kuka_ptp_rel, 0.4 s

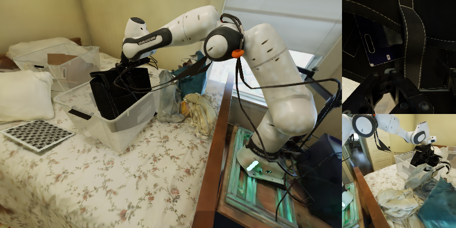R joints -8 48 1 -68 0 142 1, 864 -105 284, 46 -5 -89, 13 99 1, 53. Camera 217 557 669, 31 -72 -62, -89 -44 6

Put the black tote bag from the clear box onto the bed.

PTP_REL {A1 0.08, A2 1.84, A3 -0.02, A4 1.56, A5 -0.05, A6 0.49, A7 0.09}
GRIP(52.9)
